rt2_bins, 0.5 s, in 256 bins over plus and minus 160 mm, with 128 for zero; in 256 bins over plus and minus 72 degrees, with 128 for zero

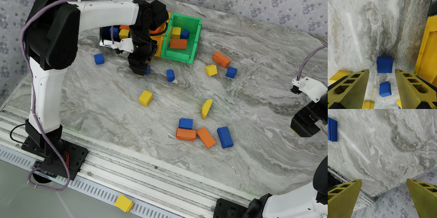R 296 -374 129, 0 0 -100, 82 -58 0, 92. L 372 151 37, -3 -3 -100, 100 -1 -3, 51. Camera -73 -84 704, 41 15 -90, 34 -94 0

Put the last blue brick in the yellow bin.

0 128 128 128 128 128 128 0 126 129 123 128 129 128 112
